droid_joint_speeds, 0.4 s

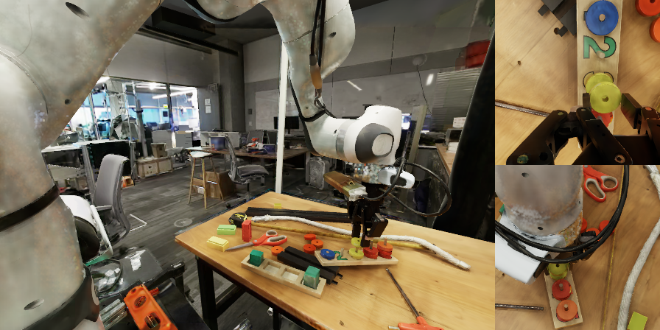R joints -12 41 4 -102 1 140 25, 633 -90 71, -5 6 -100, 58 82 2, 35. Camera 62 -303 398, 63 75 -21, 76 -65 -3

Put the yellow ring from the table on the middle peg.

[0.00, 0.00, 0.00, -0.01, 0.00, 0.01, 0.00, 1.00]
